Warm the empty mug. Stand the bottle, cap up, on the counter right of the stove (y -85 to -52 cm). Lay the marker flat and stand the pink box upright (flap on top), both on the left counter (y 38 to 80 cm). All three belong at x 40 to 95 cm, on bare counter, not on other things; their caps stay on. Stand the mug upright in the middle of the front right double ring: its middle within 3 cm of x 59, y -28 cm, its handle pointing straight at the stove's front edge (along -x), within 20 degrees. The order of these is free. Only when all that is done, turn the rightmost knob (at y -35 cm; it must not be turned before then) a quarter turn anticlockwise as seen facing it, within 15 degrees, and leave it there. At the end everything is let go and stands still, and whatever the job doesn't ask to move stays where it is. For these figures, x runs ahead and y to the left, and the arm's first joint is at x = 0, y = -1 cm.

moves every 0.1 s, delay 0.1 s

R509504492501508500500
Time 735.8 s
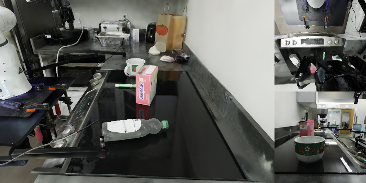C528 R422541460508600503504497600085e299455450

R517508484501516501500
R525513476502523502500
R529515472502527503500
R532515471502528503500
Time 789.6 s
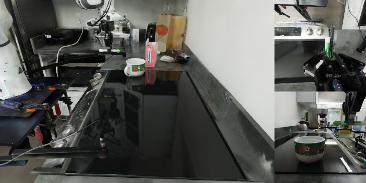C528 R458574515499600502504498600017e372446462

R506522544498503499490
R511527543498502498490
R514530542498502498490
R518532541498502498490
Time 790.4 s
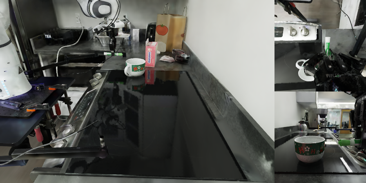C528 R461588539497600502504498600017e387457472

R522528532498502496490
R519522525498502496490
R519527525498502496490
R519530524498502496490
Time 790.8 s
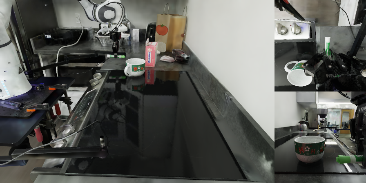C528 R464594547496600502505498600017e394463477

R517525518497501496490
R514528515497501496490
R512527512498501496490
R511526510498502495490
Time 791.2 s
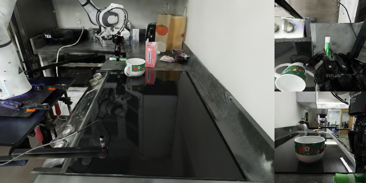C528 R466601551496600502505498600017e399469481

R510523508498502495490
R509520505497501495490
R508517503497501495490
R508514502498501495490
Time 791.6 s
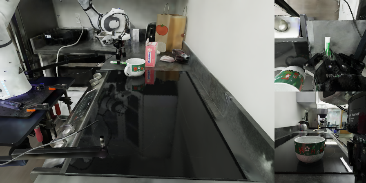C528 R467608553496600502505498600017e401473483

R507511501498501495490
R504507499498501495490
R501505498498501495490
R499502497498501495490
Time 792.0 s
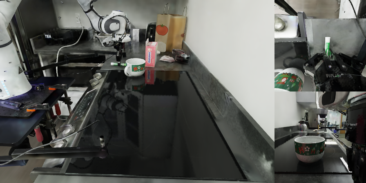C528 R467610553496600502505498600017e402475484

R499502496497501495521
R499501496497501496521
R499501496497501496521
R499501496497501496512
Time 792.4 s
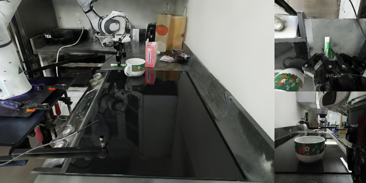C528 R467610553496600502505498600035e402475484

R499501496497501496500
R499501496497501496500
R499500497498501496500
R499499498499501497500
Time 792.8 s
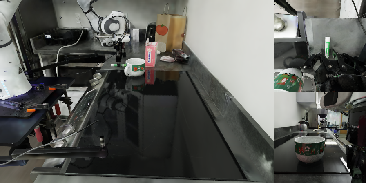C528 R467611553498600500505500600039e402475485

R499498497
R500496497
R500496497
R500497498
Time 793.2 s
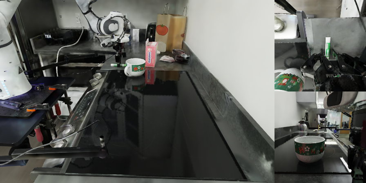C528 R467611552500600500506500600039e401474485

hold
hold
hold
hold
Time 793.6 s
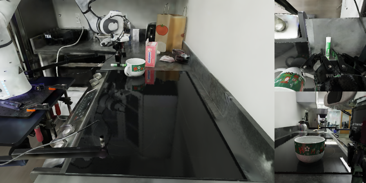C528 R467610552500600500506500600039e400473485

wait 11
R499490503
R498479505
R505458497500498500500
R513439487500496500500
R523427472499494501500
R529423462499492502500
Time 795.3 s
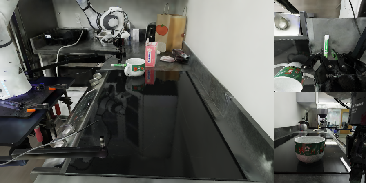C528 R471599551502600500504500600039e398469481

R533430456500491503500
R534439454500491504500
R530458459500492504500
R525473468501493504500
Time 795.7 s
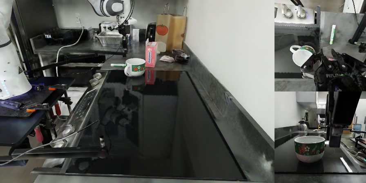C528 R484580536503600499497501600039e395463474

R518484477501494504500
R513489485501494504500
R508491491501495504500
R507493494501496504500
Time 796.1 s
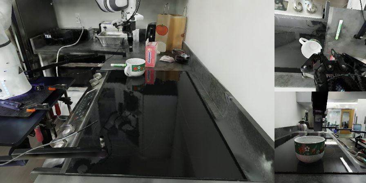C528 R491576529503600499493502600039e396462470

R506495495502496504500
R506497496502497504500
R506498496502497504500
R506499497501497504500
